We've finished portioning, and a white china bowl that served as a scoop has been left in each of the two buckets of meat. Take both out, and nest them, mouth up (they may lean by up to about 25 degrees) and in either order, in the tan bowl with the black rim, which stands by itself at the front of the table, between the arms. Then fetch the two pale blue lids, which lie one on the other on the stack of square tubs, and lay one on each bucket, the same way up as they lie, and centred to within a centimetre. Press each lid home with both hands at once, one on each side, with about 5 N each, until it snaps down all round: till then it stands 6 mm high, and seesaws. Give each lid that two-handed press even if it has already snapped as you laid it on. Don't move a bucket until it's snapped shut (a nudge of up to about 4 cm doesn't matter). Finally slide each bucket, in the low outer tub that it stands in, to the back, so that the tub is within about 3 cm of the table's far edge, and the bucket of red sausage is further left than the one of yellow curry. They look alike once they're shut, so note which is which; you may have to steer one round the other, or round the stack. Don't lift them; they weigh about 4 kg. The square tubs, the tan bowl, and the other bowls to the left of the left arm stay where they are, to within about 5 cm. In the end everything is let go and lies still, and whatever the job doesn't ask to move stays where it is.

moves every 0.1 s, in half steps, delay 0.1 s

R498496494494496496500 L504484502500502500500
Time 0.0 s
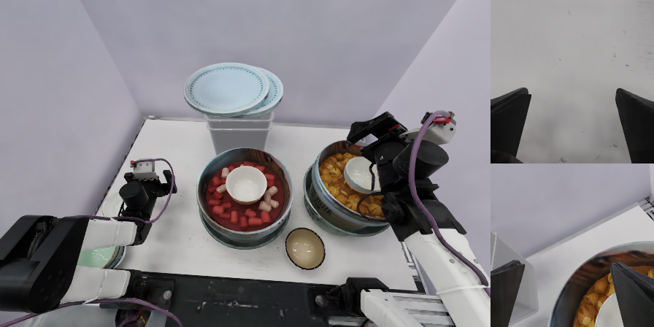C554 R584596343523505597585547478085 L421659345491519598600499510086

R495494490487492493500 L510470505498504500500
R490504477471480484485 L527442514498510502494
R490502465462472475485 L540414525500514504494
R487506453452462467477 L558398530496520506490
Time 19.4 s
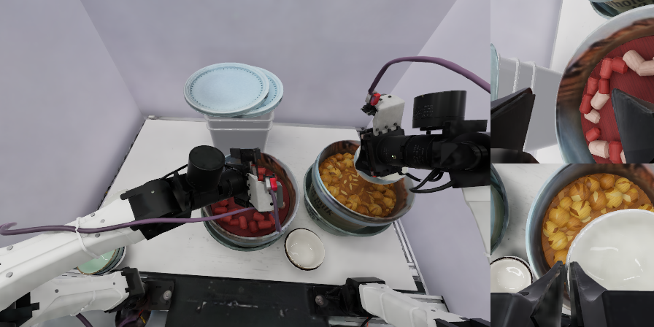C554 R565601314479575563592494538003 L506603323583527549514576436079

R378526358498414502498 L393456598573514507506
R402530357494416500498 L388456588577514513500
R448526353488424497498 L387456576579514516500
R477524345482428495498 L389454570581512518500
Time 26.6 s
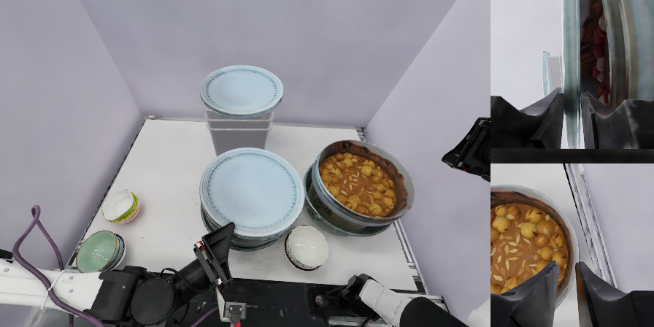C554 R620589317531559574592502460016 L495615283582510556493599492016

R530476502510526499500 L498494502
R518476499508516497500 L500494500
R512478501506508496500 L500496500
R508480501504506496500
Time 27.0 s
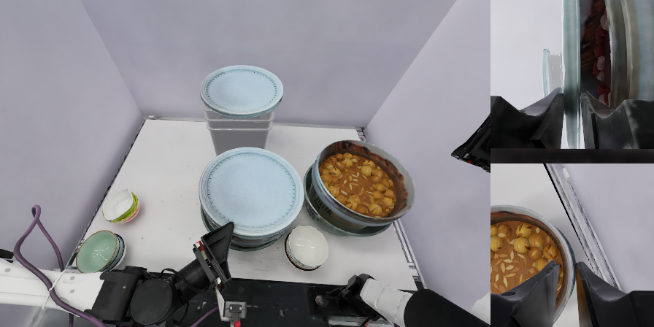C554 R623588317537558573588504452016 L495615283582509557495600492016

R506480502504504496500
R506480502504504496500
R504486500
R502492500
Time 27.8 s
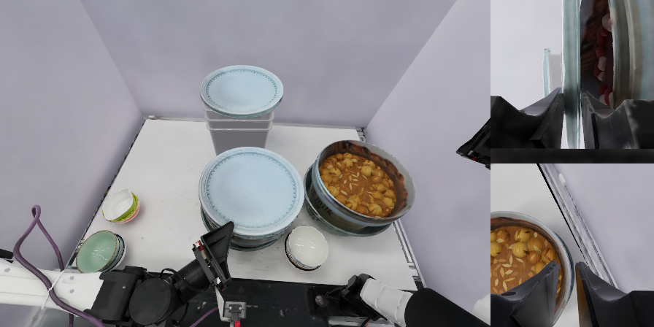C554 R624586317539556573587503450016 L495615283582508557496600492016

hold
L502502504
L503502508
L503502508
L502502506
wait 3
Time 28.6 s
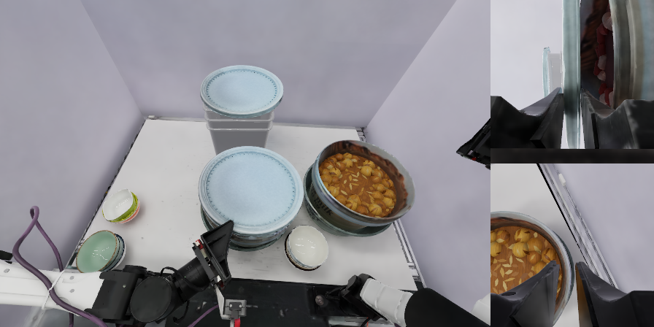C554 R624586317539556573587503450016 L495615284582508557496600492016

hold
hold
hold
hold
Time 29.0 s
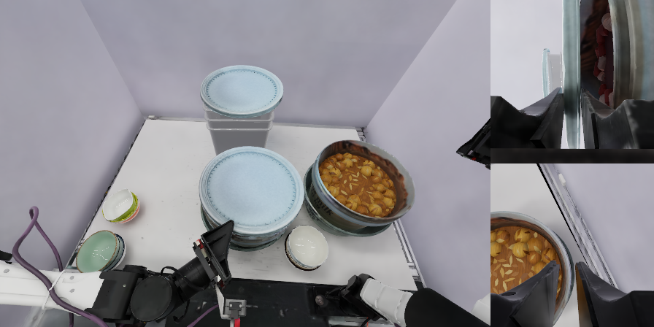C554 R624586317539556573587503450016 L495615284582509556495600491016

hold
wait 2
L500506500
L500514500
L500518500
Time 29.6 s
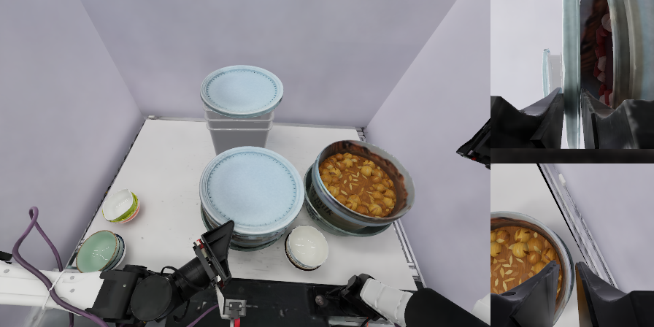C554 R624586317539556573587503450016 L495616284582509556495600492016

L500516500
L500508500
L502504500
L502500500500498496514
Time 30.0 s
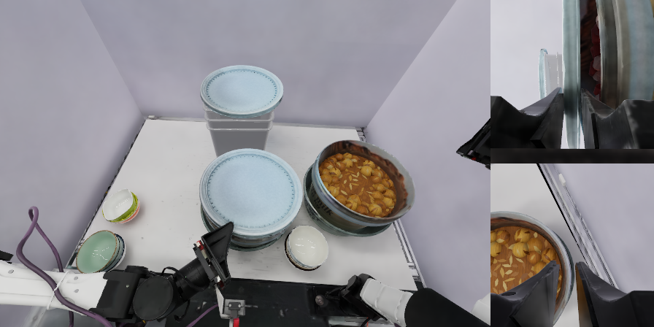C554 R624586317539556573587503450016 L494618284582509556495600492016

L502498500500498498511
L500498500500500498510
hold
hold
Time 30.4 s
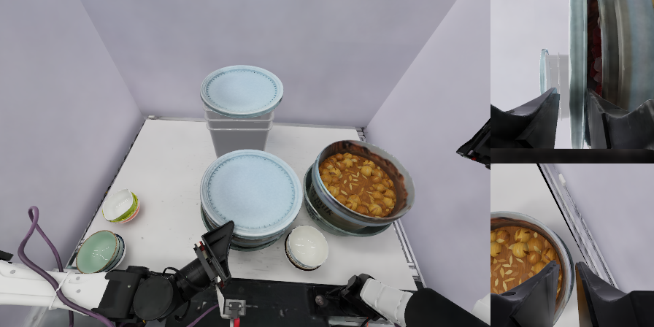C554 R624586317539556573587503450016 L495617284582507556496600492026

L500504500
L495506490
L490504479
L486504465
L479504455
L471498452
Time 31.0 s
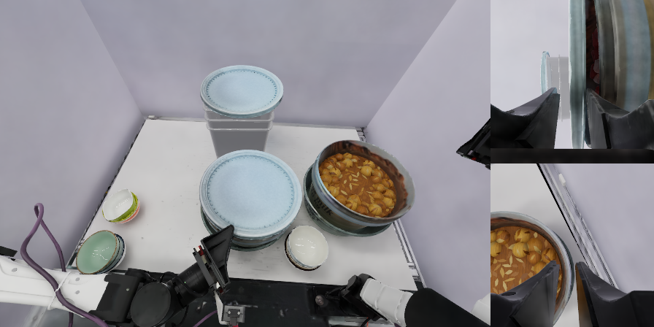C554 R624586317539556573587503450016 L495617279584507554497600493026

L465494452498492504500
L467480464498486504500
L471462480500480504500
L478426506500472502500
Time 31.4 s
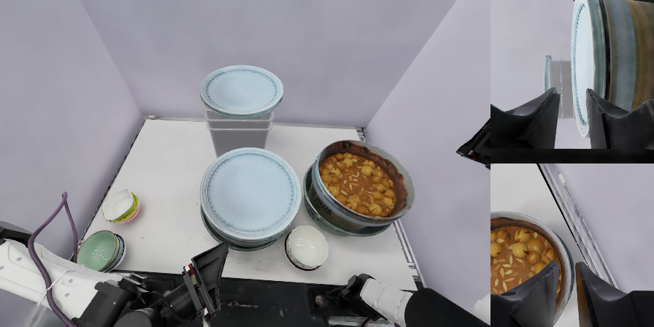C554 R624586317539556573587503450016 L491614271584506553498600492026

L485406519502468504500
L493406541504466506506
L496416558507466508506
L497448596509464509512
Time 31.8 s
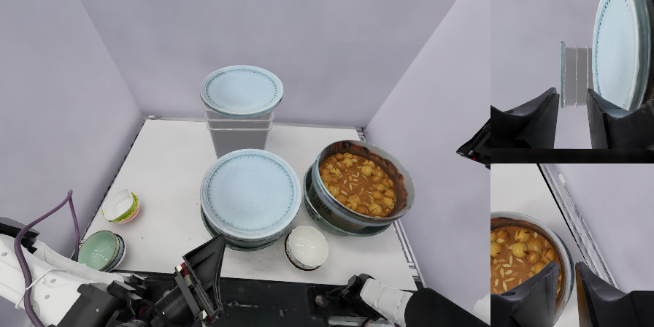C554 R624586317539556573587503450016 L491598275577504564503600491031

L500466620509466511508
L510478642509470511513
L524474647506478506509
L535468650506482502514
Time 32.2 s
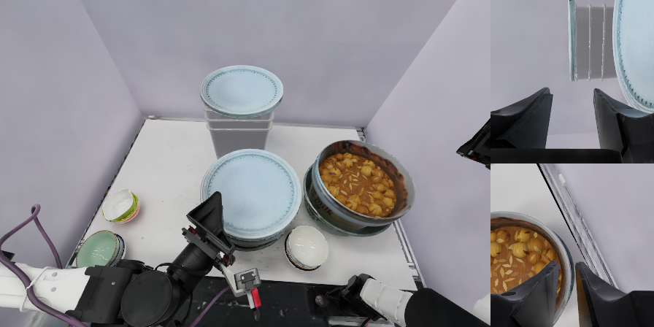C554 R624586317539556573587503450016 L489596298557505582498600495046

L541464652506486498509
L543462653506486496515
L541464658508486493510
L537460656509486491514
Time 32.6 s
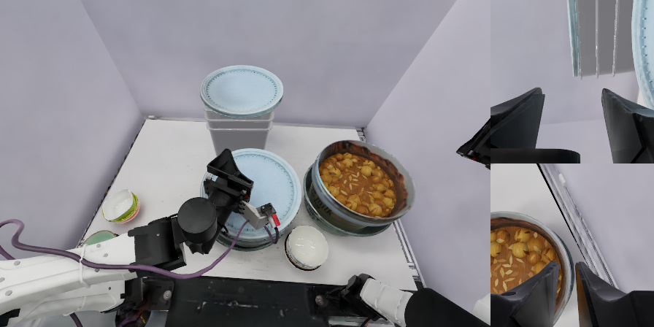C554 R624586317539556573587503450016 L493596325543507590494600495064

L535462654509484491508
L529472634509490491507
L526478616507496491500
L520490591508502493500
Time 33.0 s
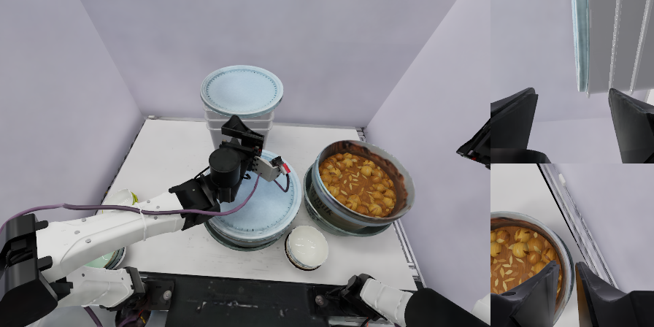C554 R624586317539556573587503450016 L496596349533504594496600497073

L519492577506506494500
L518496563506506494500
L518496557504508494500
L515496547504506494500
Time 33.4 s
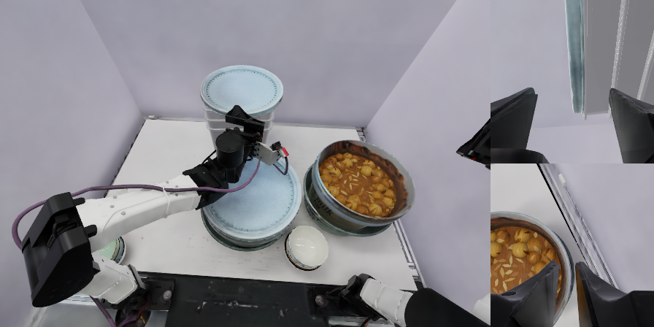C554 R624586317539556573587503450016 L497599361533503594497600498073

L515496539504506496500
L514492523504506496500
L513486511504504496500
L510480505506504496500
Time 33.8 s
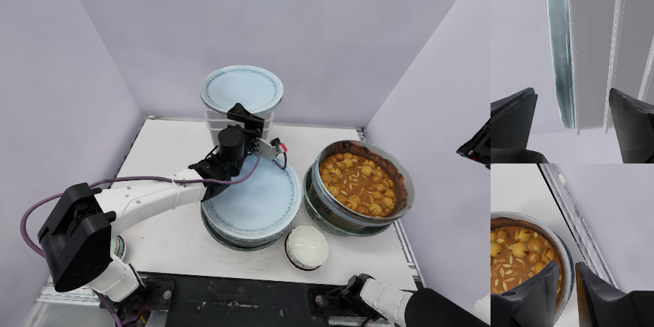C554 R624586317539556573587503450016 L497602365534504594497600497073

L508476503506504496500
L508478503504502496500
L506482504
L506486504
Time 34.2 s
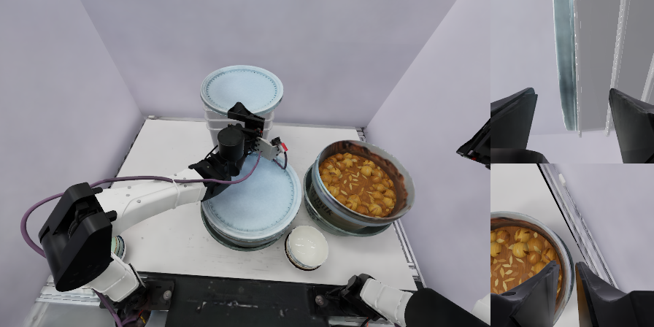C554 R624586317539556573587503450015 L498599365535501594498600499073

L504494502
hold
L502506500
L500504500
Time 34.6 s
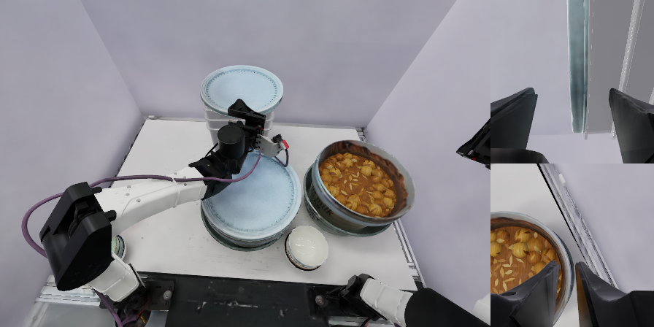C554 R624586317539556573587503450015 L498598365535500594499600500073

hold
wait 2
R485498489504498498500 L500502500498500500460
R470496478508496495500 L500502500500500500460
R432492447517492491500 L500502500500500500460
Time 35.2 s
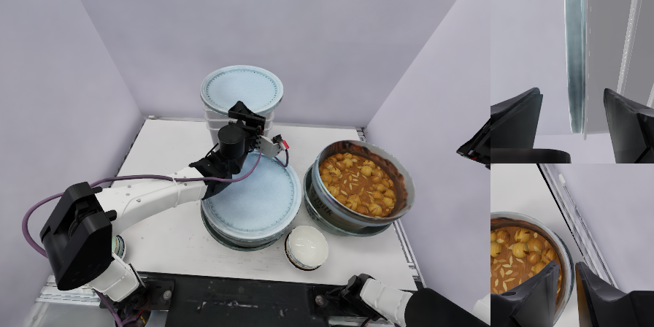C554 R623585317540555573587503451015 L498598366535501594498600500035

R398488419523490488500 L500500498500500500465
R388484412527490486500 L500502498500500500470
R396480421527490488500 L500500500500500500485
R434494448518496495500 L500500500500500498485
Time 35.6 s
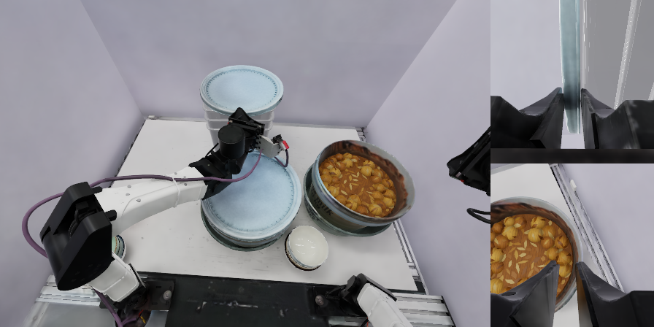C554 R605580303537539584591501459015 L498598366535501594498600500016

R468512474508500499500 L500500500500500500485
R496526494498506504500
R504526500496506504500
R508516497498506504500
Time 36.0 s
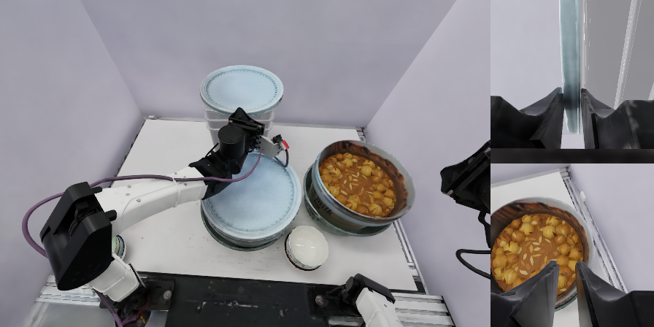C554 R600580300536535587592502461015 L498599366535501594498600500016

R508514497498506504500
R506516498498506504500 L502472494
R504514498498504504500 L505442488500502500490
R504514498 L526418466500508498490
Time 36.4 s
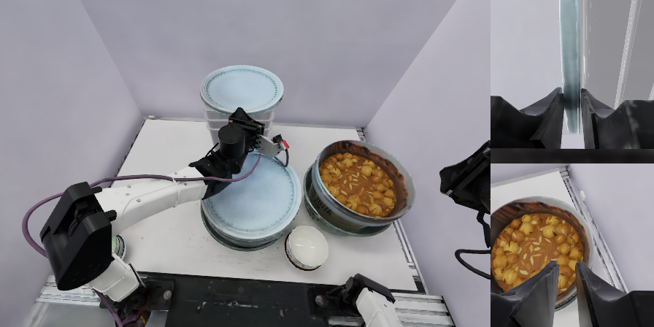C554 R600581300536536586592503460015 L499598366535502594498600499016

R504508498 L542398445502512498490
R504504500 L570402415504520494490
L589410396506524494490
L600428387505528492490
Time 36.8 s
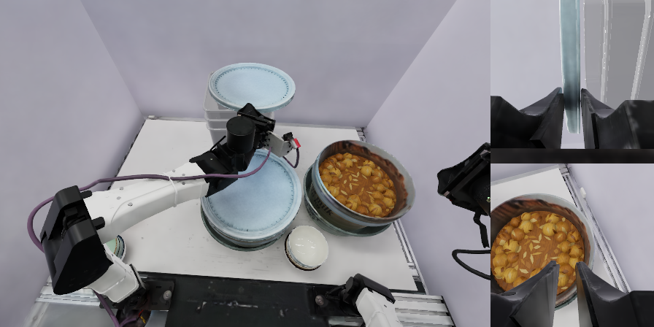C554 R600582300537536586591503460015 L510590358544505590496600497016

L604446388505526492490
L609460390503526492490
L615472392504524494490
L625498395500524496490
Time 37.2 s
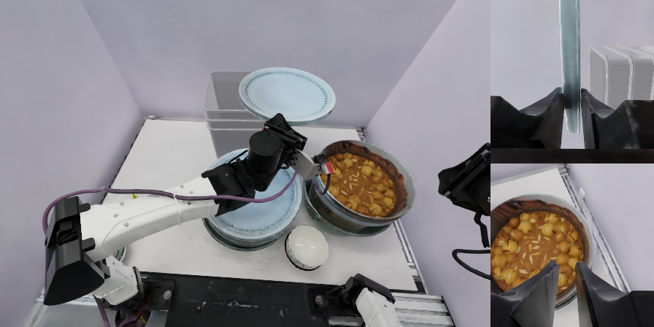C554 R600582300537536586591503459015 L529585340560503580498600497016

L631524397496524502490
L633542398494524504490
L631546399494524504490
L625532397496526502490
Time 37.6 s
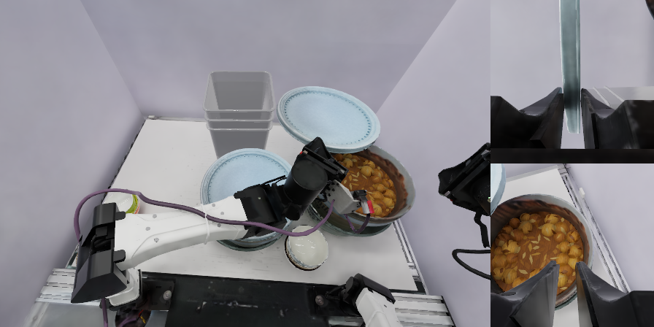C554 R600582300537536586591503459015 L552594323572509569493600494016

L621516393496526498490
L601508403498526494490
L586504412497524492490
L552524438499516492490
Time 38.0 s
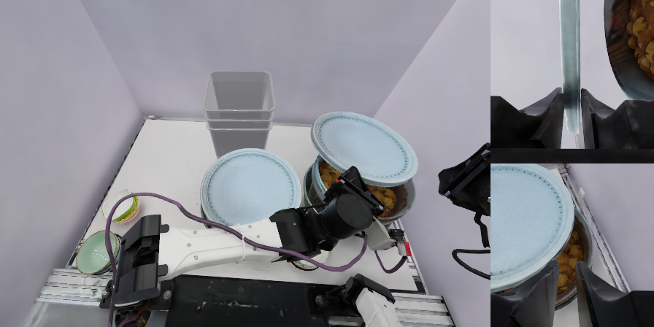C554 R600582300537536586591503459015 L570601308580513558489599493016

L529536460499510492490
L508548473501504490490
L496558478501502490490
L496548478503502488490
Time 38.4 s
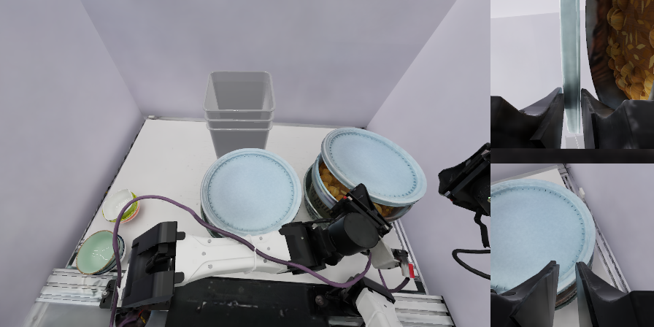C554 R600582300537536586591503459015 L573612304582516555487599491016

L498528478503500486490
L501510482503500488490
L501504484503500492490
L499500488502500494490
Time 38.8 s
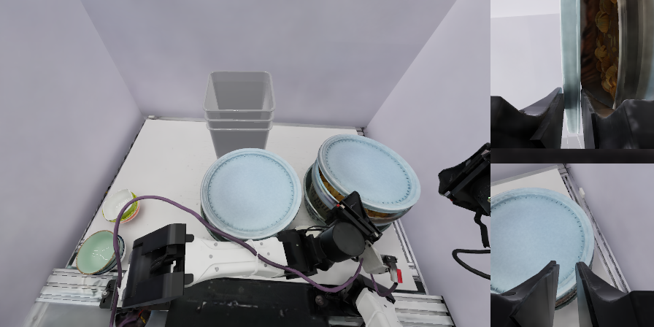C554 R600582300537536586591503459015 L573615303583512554490599492016

L499498490
L499498490
L499498490
L499498492
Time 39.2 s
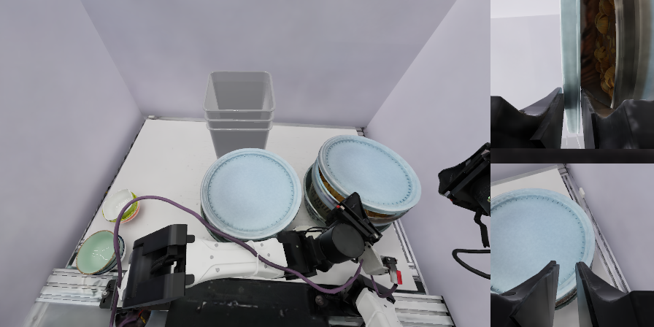C554 R601582300537536586591503459015 L573616302583512554491599492016

L498494494
L498492500
L496492504
L496494504
